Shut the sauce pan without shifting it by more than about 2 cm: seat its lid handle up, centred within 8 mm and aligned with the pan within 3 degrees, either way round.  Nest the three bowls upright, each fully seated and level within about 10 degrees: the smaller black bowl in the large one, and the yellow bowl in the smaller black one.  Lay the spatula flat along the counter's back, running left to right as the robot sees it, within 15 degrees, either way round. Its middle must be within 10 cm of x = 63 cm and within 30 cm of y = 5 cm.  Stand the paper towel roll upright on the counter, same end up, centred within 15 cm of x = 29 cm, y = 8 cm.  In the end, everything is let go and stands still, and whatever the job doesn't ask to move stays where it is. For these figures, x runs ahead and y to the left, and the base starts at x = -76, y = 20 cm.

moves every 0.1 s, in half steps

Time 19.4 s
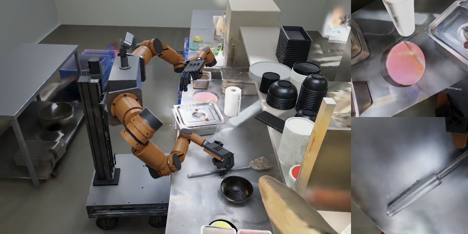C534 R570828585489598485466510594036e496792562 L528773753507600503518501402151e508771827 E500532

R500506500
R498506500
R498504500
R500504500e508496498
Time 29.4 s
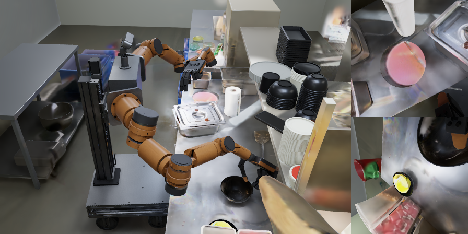C534 R599798532457583465412471538037e506730491 L528773753507600503518501402151e509771826 E500532

B500491493
B500486490
B499482489
B499480486
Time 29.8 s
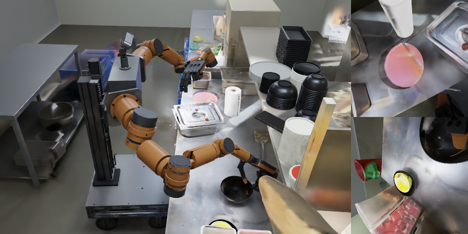C534 R598798528457583465412471538037e504730488 L529773750507600503517501401151e510771823 E500532

B499479485
B500478484
B500478484
B500478484
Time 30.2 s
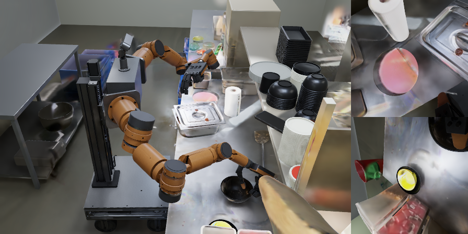C534 R594798519456583466413471541037e500730481 L530773742507600502515501401151e513771816 E500532

B500478484
B500479484
B500479484
B500479484
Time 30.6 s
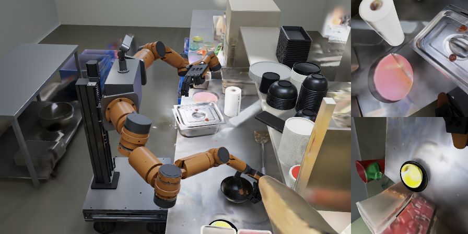C534 R590798511455583467414471542037e495730475 L531773735507600502512501401151e516771810 E500532

B500479484
B500478484
B500478484
B500478484
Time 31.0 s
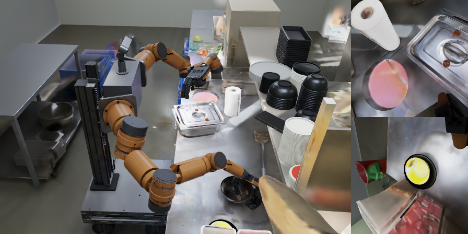C534 R585798500454583468416471545037e489730467 L533773726507600502510501400151e519771801 E500532

B500478484
B500479484
B500479484
B500479484
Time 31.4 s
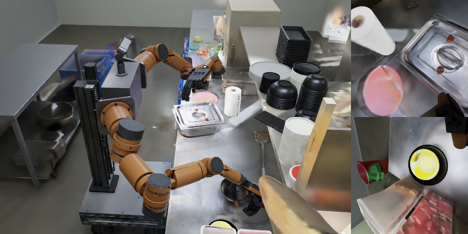C534 R581798492454583469417471547037e485730461 L534773719507600502508501400151e522771795 E500532

B500479484
B500479484
B500479483
B500484487
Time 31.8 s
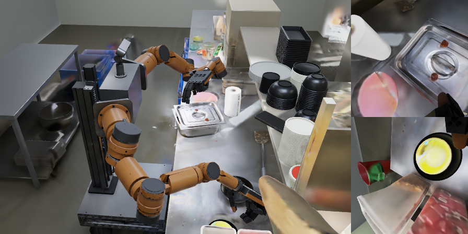C534 R576798482453583471418471549037e479730454 L535773711507600502505501400151e525771786 E500532

B500488491
B500493494
hold
hold
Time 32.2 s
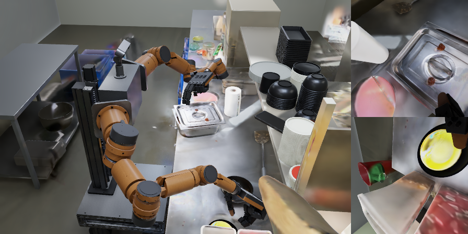C534 R573798478452583472419471550037e475730451 L536773707507600502503501400151e527771783 E500532

hold
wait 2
R486504499
R472506501500496500500
R446512499500492500508
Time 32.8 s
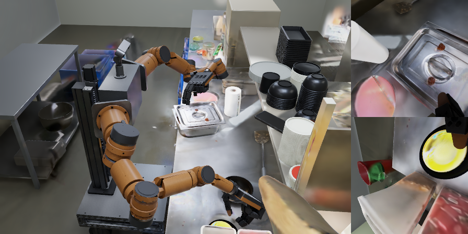C534 R569799479453583471417471548040e471728449 L536773707507600502503501400151e527771783 E500532

R422518500500492500508
R409522497498492500510e425468473
R403522497498490500508e425452477
R427532495498492502506
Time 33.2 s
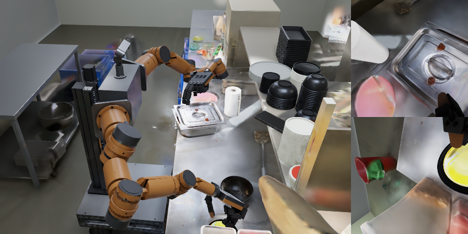C534 R550804479456584468414471542056e458721444 L536773707507600502503501400151e527771783 E500532

R453540495498496502500
R476546496
R491550495e510500501
R496538496
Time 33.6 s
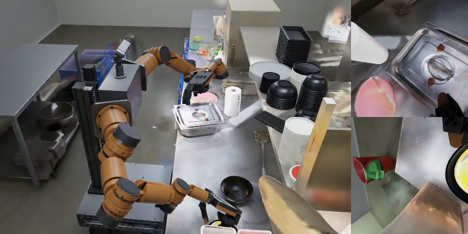C534 R545813479456583467414471542058e455719444 L536773707507600502503501400151e528771782 E500532

R496526496
R500512500
hold
hold
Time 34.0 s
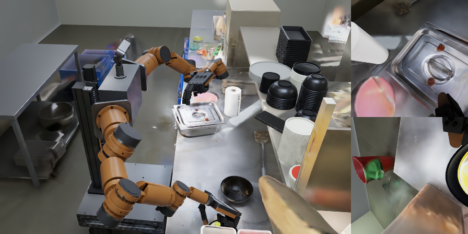C534 R545816478455583467414471542058e456720444 L536773707507600502503501400151e528771782 E500532

hold
R499500508
R497500514
R498500524
R497500530
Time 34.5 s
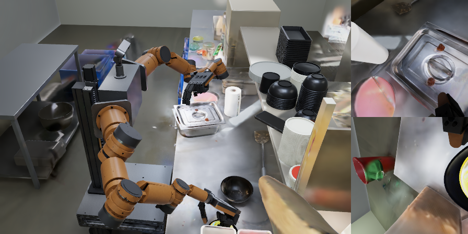C534 R545816482455583466414471542058e457721444 L536773707507600502503501400151e528771782 E500532

R498502534
R498502534
R496500535
R498500534
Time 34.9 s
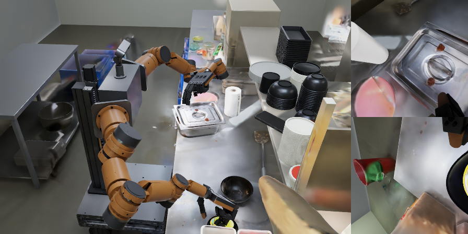C534 R544816488455583467414471542058e460723445 L536773707507600502503501400151e528771782 E500532

R498500534
R496502535
R495502527
R496502521
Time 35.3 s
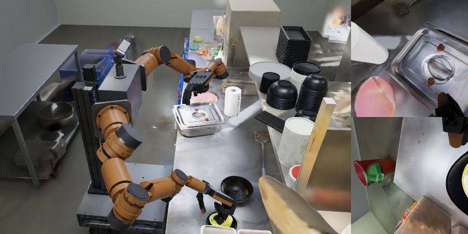C534 R544816495456583466414471542058e463728446 L536773707507600502503501400151e528771782 E500532

R498498504
R501494490
R506482477
R507470471
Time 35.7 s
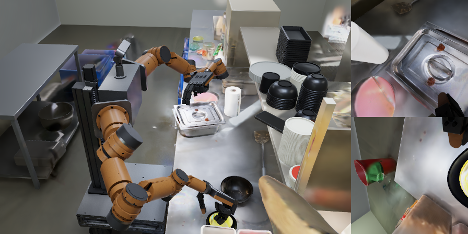C534 R544813493455583466414470541058e462727445 L536773707507600502503501400151e527771782 E500532

R527456469
R545446469500502498500
R569468465502506498488
R588496455502508498488
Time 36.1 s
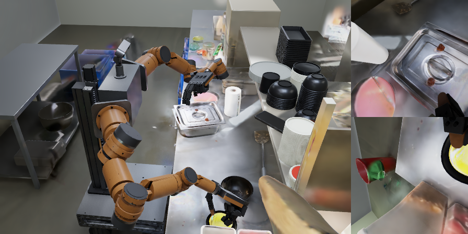C534 R556806484455583467415471544046e464727446 L536773707507600502503501400151e528771782 E500532

R590504454502508498492e546546519
R590504453502508500492e551544523
R573526466502502502500
R560540478502494500500
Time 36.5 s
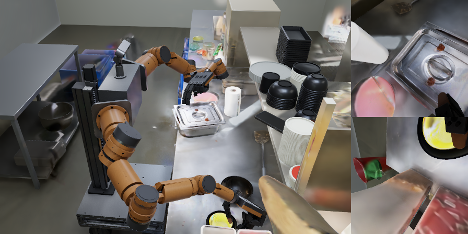C534 R574809475455583468416471545038e473735451 L536773707507600502503501400151e527771782 E500532

R531540489502492500495
R510532497500492500500
R502518500
R500504500
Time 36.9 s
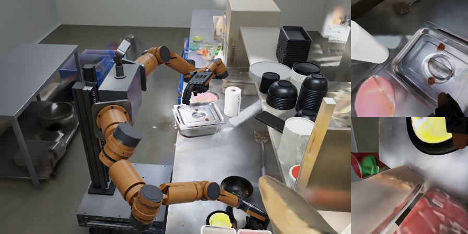C534 R577815474456583466413471541033e476737452 L536773707507600502503501400151e527771783 E500532

hold
hold
R500504504
R501508508
R494516505
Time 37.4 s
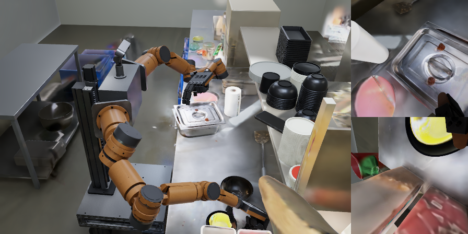C534 R577815475456583466413471541033e477737453 L536773707507600502503501400151e527771783 E500532

R488522499
R483526494e491490495
R483526490e491488495
R486520485
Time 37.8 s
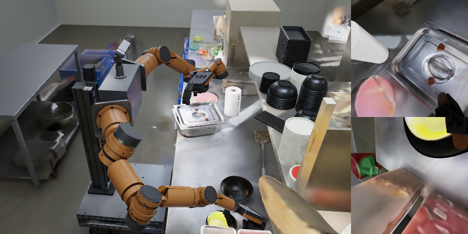C534 R574821474456584467413471541033e475737452 L536773707507600502503501400151e527771783 E500532

R489516493
R494510497500500500491
R494504499500500500491
R494504501500500500488
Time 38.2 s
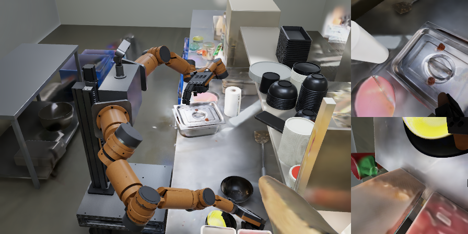C534 R573823473456584467413471541019e473737451 L536773707507600502503501400151e527771783 E500532

R492506499500500500488
R492506499500500500488
R494504499500500500489
hold
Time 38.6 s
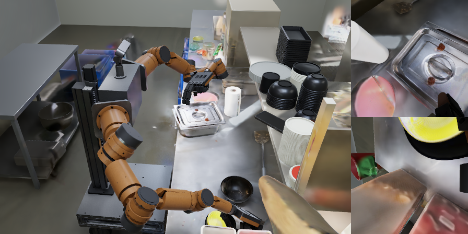C534 R571824473456584467413471541000e472738450 L536773707507600502503501400151e527771783 E500532

hold
R500488504
R501476506
R501454510
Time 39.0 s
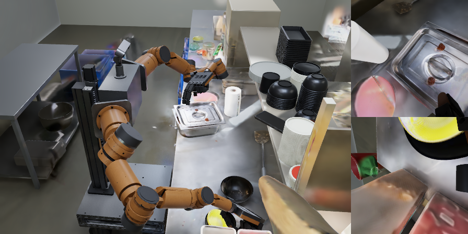C534 R571820474456583466413471541000e472736450 L536773707507600502503501400151e527771783 E500532

R501436514
R503446512
R505464508
R502484504
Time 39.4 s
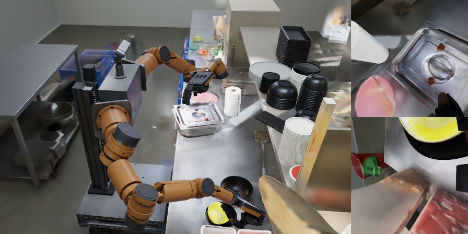C534 R571810476456584467413471541000e472732450 L536773707507600502503501400151e527771783 E500532

R500496502
hold
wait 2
R505490510500502500500
R510480519500504500500
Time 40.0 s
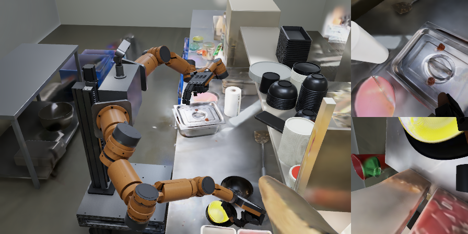C534 R572809476456583467414471542000e472732450 L536773707507600502503501400151e527771783 E500532

R522462544500508500500
R532448563500510500500
R543458584498508496500
R546470596495506494500
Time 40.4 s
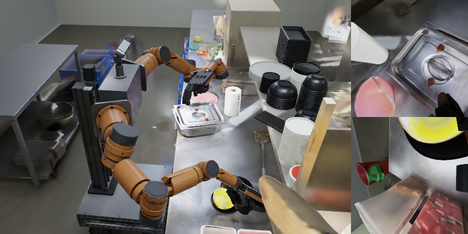C534 R579800491454583469417473550000e484736458 L536773706507600502503501400151e528771782 E500532

R547486602495502494500e574550571
R549498603493502495500e571558583
R547506606496504496500
R549500603493504495500
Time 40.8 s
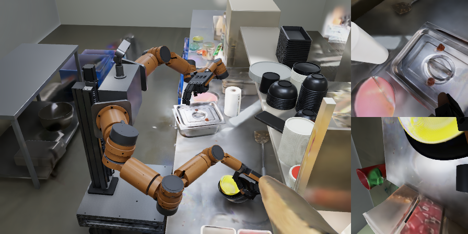C534 R589799512456584467418479554000e499745475 L536773706507600502503501400151e527771782 E500532

R542508594493502495500
R537518583493502495500e536542593
R521526548e515550565
R502536522
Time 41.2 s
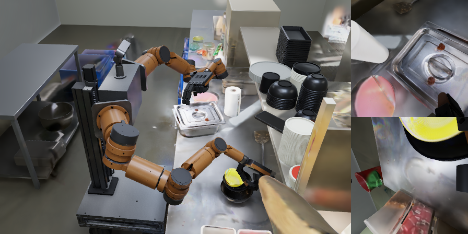C534 R596802526459584464418483555000e506751491 L535773707507600502504501400151e527771783 E500532

R500520504
R500504500
hold
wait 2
R498506500
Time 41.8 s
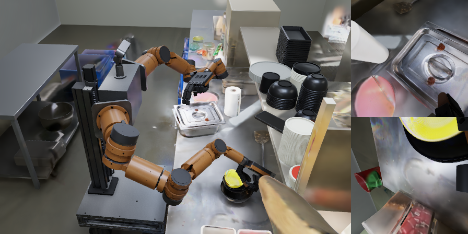C534 R596805527458584464418483555000e506752491 L536773707507600502503501400151e527771783 E500532

R498512500
R498522498
R496528498502500500500e488530503
R496524498e489532507
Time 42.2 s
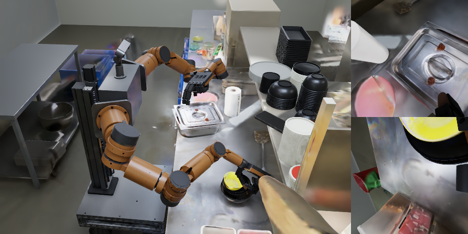C534 R596809526459584464418483555000e504756491 L536773707507600502503501400151e527771783 E500532

R496522502
R500516500
R500514500
R500508500
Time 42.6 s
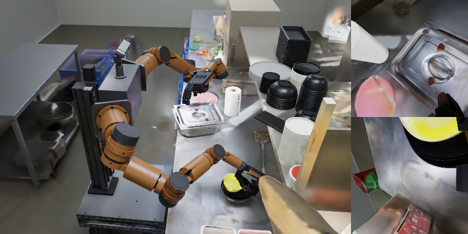C534 R596812526459584465418483555000e503758492 L536773707507600502503501400151e527771783 E500532

hold
hold
hold
R500498500500500502522
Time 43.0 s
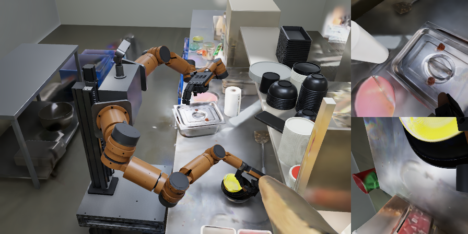C534 R596812526458584465418483555005e503758492 L536773707507600502503501400151e527771783 E500532

R500496500500500502522
R500492500500500500522
R500488500500500498510
R502478498
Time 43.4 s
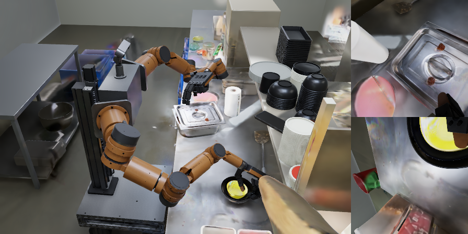C534 R596810526458584465418483555034e503757491 L536773707507600502503501400151e527771783 E500532

R502470496e502500504
R501448490508508495512e499500494
R497430488515514490513
R494424480519520484525
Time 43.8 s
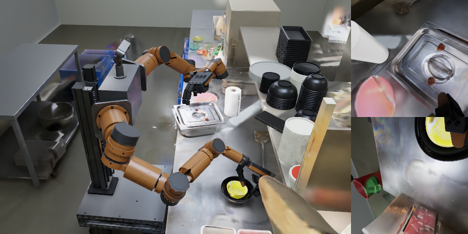C534 R595798524461588475422483560055e503757489 L536773707507600502503501400151e527771783 E500532

R492426477522528480520
R492448481517520486513
R495468486509510493507e492516499
R499484494504506496500e497518506
